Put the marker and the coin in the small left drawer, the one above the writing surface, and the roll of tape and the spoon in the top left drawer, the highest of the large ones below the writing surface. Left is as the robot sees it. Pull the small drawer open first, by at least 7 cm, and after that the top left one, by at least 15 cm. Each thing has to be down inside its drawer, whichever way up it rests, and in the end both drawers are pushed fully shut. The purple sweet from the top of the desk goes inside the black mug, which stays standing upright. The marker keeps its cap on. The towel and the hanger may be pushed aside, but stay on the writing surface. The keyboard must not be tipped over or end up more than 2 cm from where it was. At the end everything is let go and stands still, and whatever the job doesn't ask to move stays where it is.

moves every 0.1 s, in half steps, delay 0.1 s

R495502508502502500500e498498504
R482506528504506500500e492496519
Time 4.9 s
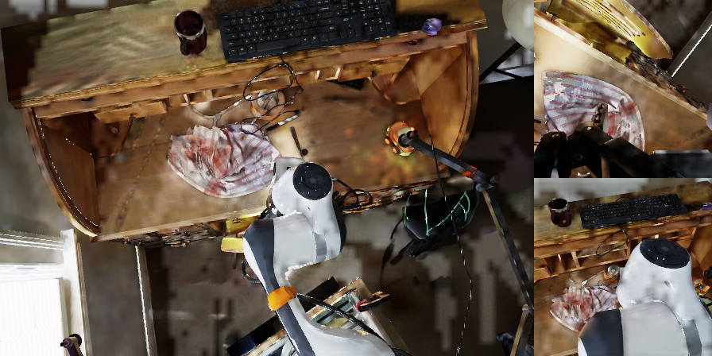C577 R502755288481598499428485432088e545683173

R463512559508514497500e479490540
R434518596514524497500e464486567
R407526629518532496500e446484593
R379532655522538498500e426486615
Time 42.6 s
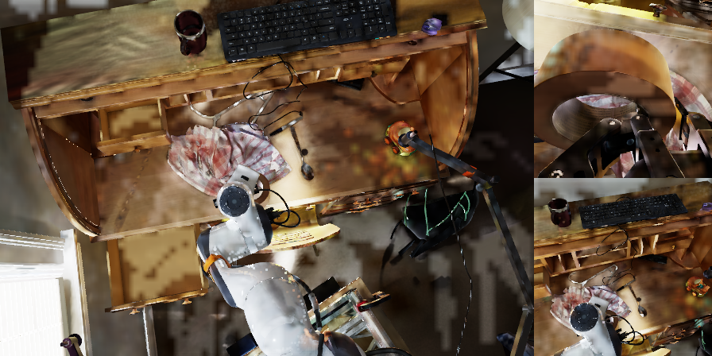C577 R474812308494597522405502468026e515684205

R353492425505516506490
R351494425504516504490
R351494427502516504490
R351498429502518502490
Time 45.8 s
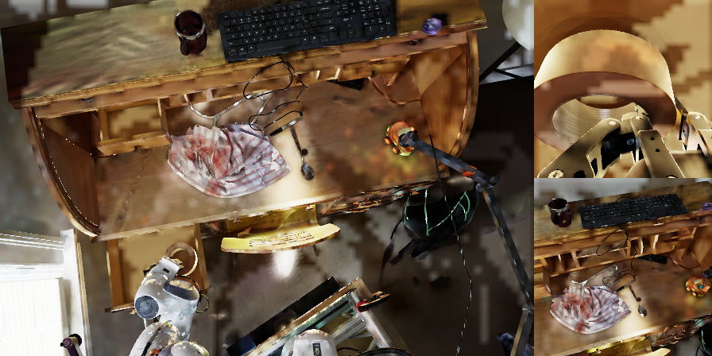C577 R409879263493592539402500482026e453730191

R498500504
hold
hold
hold
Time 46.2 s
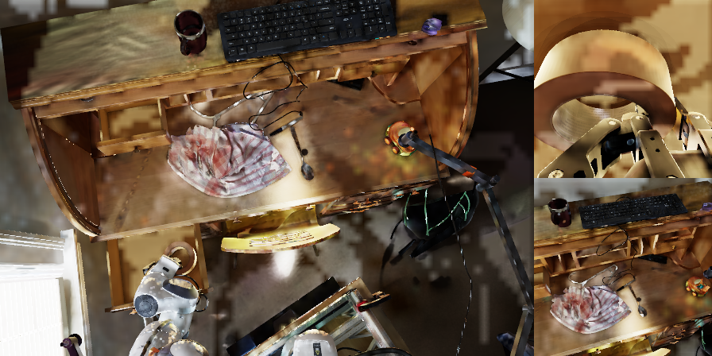C577 R408879265493592539402500483026e453732191

hold
hold
R504498500
R504498500
R504498500
R504498498
R504498498
R504498498
R504498498
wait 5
R500496498500500498521
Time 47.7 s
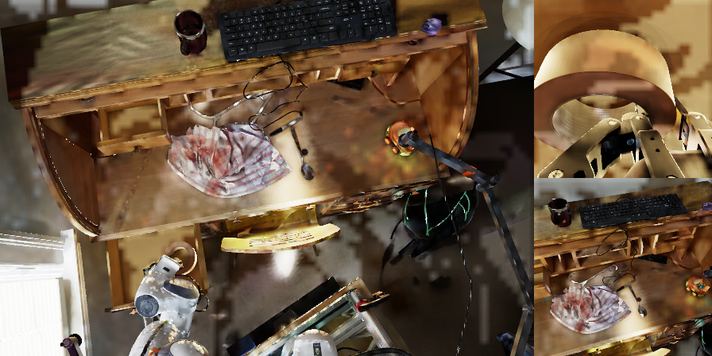C577 R408880265493592540402500483026e453732191

R500496498500500498521
R500498498500500498521
R502498498500500498512
R504502498
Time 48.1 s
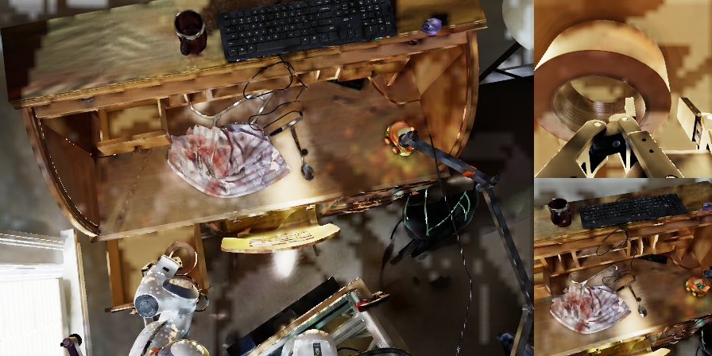C577 R408879265492591540402499483047e453731191

R506504497
R504504498
R504502500
hold
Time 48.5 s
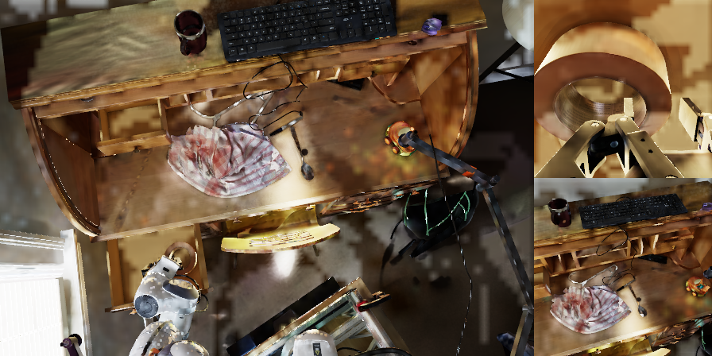C577 R408879264493592540402500483047e453731191

hold
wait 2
R498482498
R497462494
R501430490
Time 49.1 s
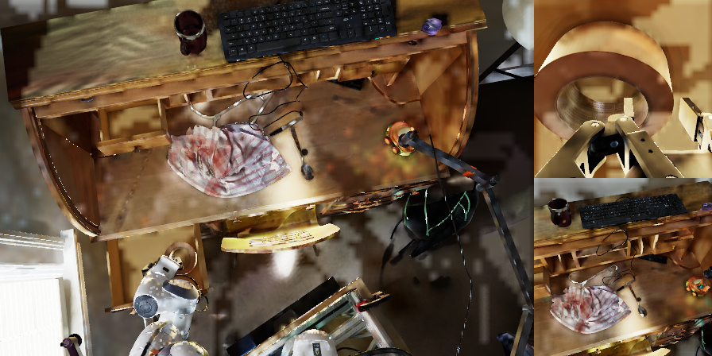C577 R408878265494592540401500483047e453730190

R505404486
R511378485490500499500
R515362485484500497500
R521338490476498498500
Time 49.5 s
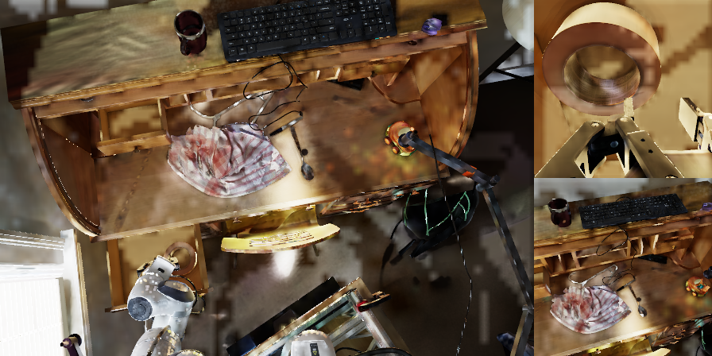C577 R408866264494592540401501483047e458721188

R524316496472498496500
R535306505468498497500
R541300514466496499500
R563320537470496499500
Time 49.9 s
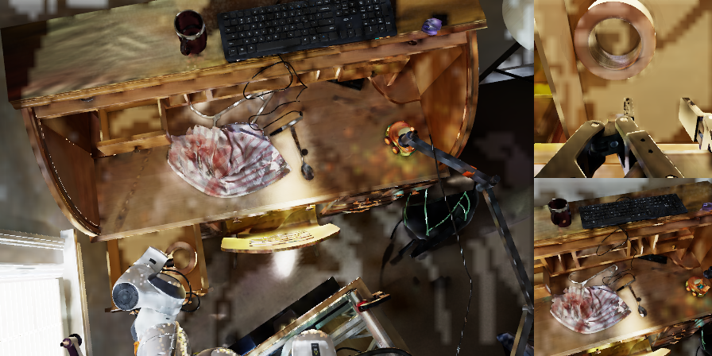C577 R411838265498597525401502484047e477700194

R582342559474494500500
R606388587482494500500
R622426608488492499500
R631460621492492501500
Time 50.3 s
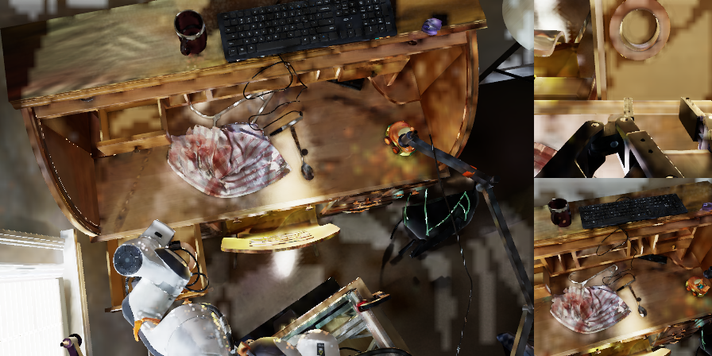C577 R423819274498599513402501482047e495689199

R632478627496494500500
R628486629496494500500
R624488630496494500500
R620484634498494500500
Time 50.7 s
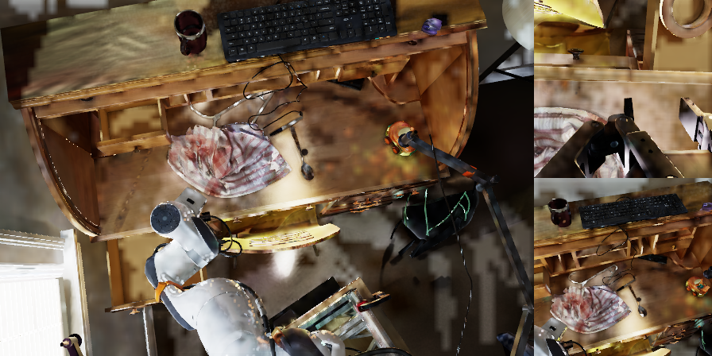C577 R447816294499600508402501478047e503687206

R619482642498494500500
R620484650
R620490656500496498500
R622498658500494496500
